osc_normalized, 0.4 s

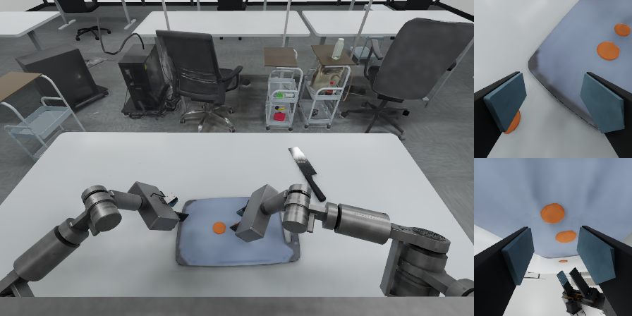R 424 -4 56, 20 49 -85, -93 37 0, 49. L 458 198 68, 36 -43 -83, -77 -64 0, 61. Base. Camera 71 0 728, 69 0 -73, 0 -100 0

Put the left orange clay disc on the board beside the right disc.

[-0.009, -0.106, 0.056, 0.003, -0.008, 0.001, -0.18, 0.028, 0.118, 0.018, -0.017, -0.011, 0.000, -0.51, 0.000, 0.000, 0.000]
